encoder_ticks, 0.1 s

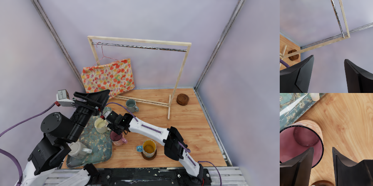R joints 62 129 120 -49 5 0, 262 163 134, 32 44 -84, 86 -50 7, 35. L joints -40 52 81 -21 -23 -64, 243 151 527, 95 -29 12, -22 -32 92, 56. Camera -55 1 873, 66 1 -75, -1 -100 -3
2756,3513,3415,1492,2104,2045,35,1594,2645,2973,1808,1791,1315,56

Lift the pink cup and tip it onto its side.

2756,3505,3371,1546,2102,2042,36,1594,2645,2973,1808,1791,1315,56
